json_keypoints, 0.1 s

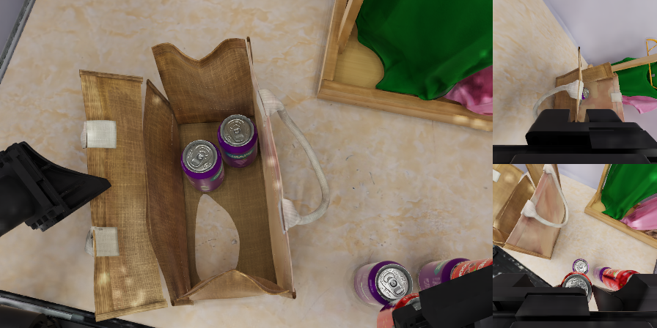R 152 -210 231, 51 30 -81, 53 -85 2, 63. L 231 214 208, 75 -38 -54, 24 -60 76, 2. Camera 147 -3 762, 27 6 -96, 22 -98 0
{"right": {"points": [90.8, -246.6, 327.9, 130.2, -175.3, 230.6, 173.8, -245.6, 231.9]}, "left": {"points": [141.0, 260.0, 272.3, 233.9, 207.5, 216.1, 228.6, 220.9, 199.2]}}

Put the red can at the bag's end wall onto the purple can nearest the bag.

{"right": {"points": [88.3, -245.8, 332.8, 151.5, -188.0, 246.2, 171.4, -225.3, 246.2]}, "left": {"points": [141.1, 260.1, 272.3, 233.7, 208.3, 215.3, 228.9, 220.3, 200.1]}}
